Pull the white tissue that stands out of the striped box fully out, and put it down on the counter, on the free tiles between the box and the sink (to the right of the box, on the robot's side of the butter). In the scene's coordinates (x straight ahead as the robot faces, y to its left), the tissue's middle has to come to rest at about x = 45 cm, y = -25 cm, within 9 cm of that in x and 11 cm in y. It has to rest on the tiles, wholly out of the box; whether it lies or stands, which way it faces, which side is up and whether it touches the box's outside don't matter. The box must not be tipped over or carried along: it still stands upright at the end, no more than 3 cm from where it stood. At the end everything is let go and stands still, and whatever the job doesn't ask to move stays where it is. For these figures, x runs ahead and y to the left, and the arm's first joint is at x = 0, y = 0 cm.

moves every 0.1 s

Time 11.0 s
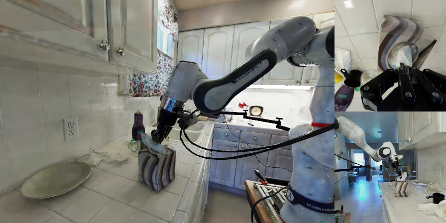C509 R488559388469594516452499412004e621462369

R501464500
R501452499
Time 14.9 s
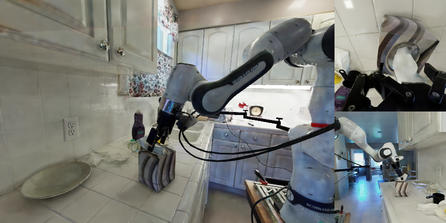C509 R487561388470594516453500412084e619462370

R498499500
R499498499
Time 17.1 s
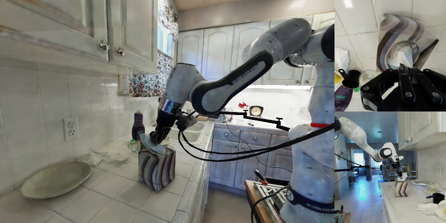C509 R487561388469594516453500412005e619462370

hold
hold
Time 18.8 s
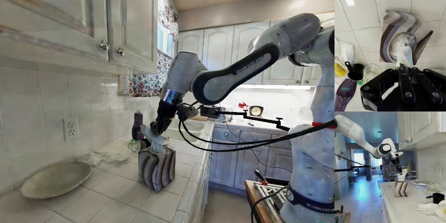C509 R487550389468593518452501412005e623461368

R500452496
R499453495497498498496
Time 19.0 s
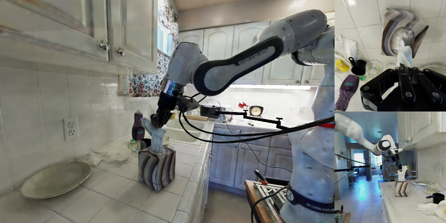C509 R487544390468593519451501413005e625461368

R499455494497498498496
R498455494497497498496
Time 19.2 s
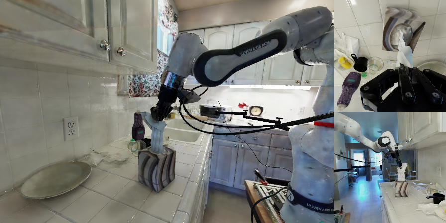C509 R487537390468593519450501413005e627461367

R498462494497497498496
R498469494497496498496
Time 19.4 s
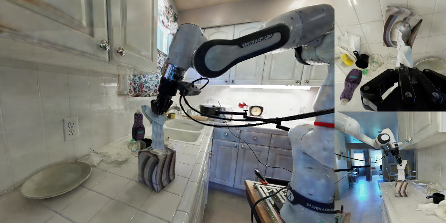C509 R488530390468593520450501413005e628461367

R498481494497496498496
R497490494496496498496
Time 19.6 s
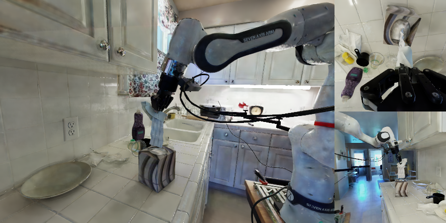C509 R488527390468593520450501413005e628461367

R497496494496497498496
R498498494497497498496
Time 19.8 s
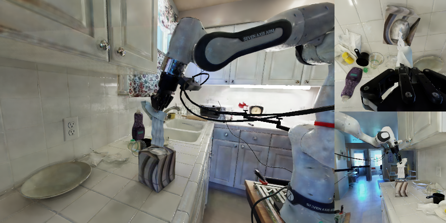C509 R488527389468593519450501413005e628461367

R498499495497497498496
R497498495497497498496
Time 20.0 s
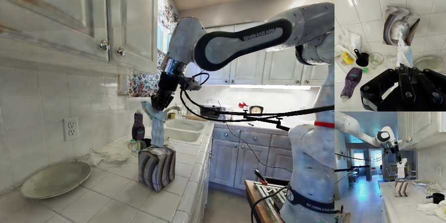C509 R488527389468593519451501413005e628461367

R497498496497497498496
R496499498498498499496
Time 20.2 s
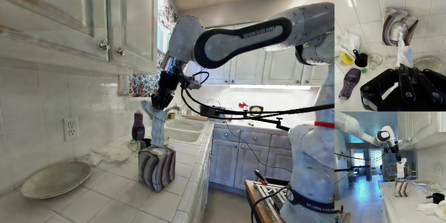C509 R488526388469594517452500412005e628461367

R496501499
R497502500
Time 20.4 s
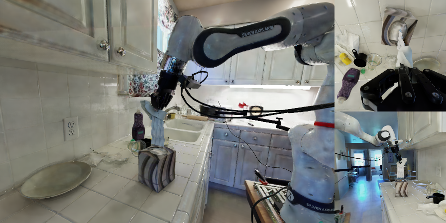C509 R487526388469594516453500412005e627461367

R498502500
hold
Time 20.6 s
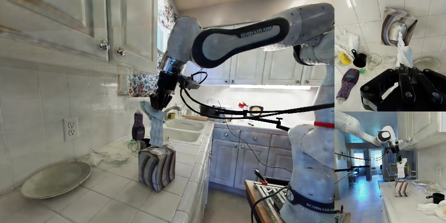C509 R487526388469594516453500412005e627461367

hold
hold
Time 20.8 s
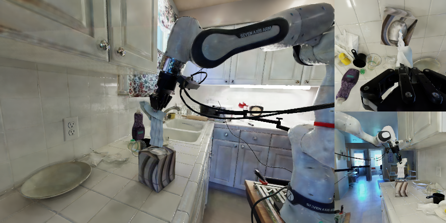C509 R487526388469594516453499412005e626461367

hold
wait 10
R509500509500499500496
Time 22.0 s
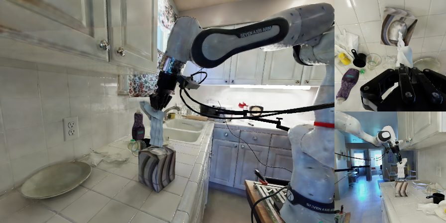C509 R487526388469594516453499412005e626461367

R516501518
R526503528500497500496
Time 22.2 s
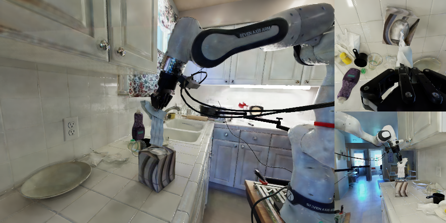C509 R488526391469594515453499412005e628461367

R533506533500496500496
R537507535500495500496
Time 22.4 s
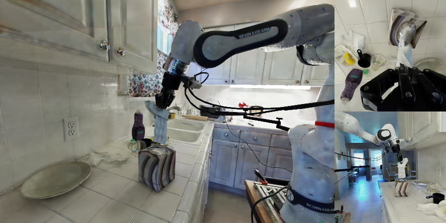C509 R491526395470594515454500411005e629461368

R537512535501495501496
R536516534501495501496
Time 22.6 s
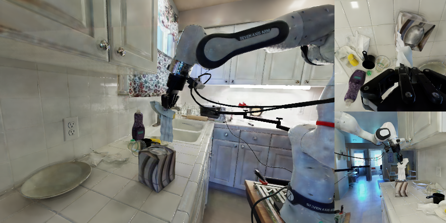C509 R496527401471595514456500410005e633461367

R534520533501496502496
R525517524501497503496
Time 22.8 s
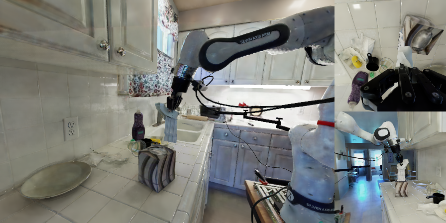C509 R501529406471595513458500409005e636461367

R523520523501497503496
R523523523501496503496
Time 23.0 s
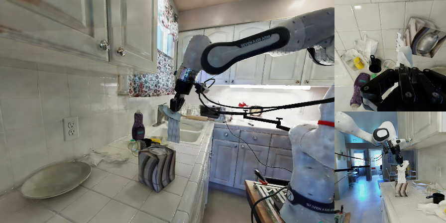C509 R505532411471595513459500409005e639461367

R525527527501496503496
R520523523501497503496
